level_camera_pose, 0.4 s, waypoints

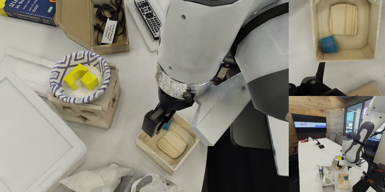R 54 492 201, -3 100 -1, -68 -2 -73, 88. Camera 680, 0 89 46, 100 0 0
R514623300497600499432498427088

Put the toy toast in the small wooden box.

R516622301500600501431500428088
